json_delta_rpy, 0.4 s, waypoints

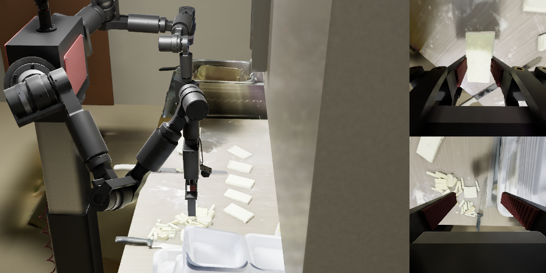R 441 -431 143, 1 2 -100, 1 -100 -2, 86. L 385 126 86, 1 0 -100, 77 -64 0, 41. Camera 537 -1775 1111, -4 88 -48, 100 5 0

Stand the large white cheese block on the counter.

{"right": {"position": {"x": 0.0, "y": -0.2, "z": 0.0}, "rotation": {"roll": 0.1, "pitch": 0.0, "yaw": 0.0}}, "left": {"position": {"x": -0.6, "y": 1.4, "z": -14.5}, "rotation": {"roll": 0.1, "pitch": 0.2, "yaw": -0.1}, "grip": 0.00}}
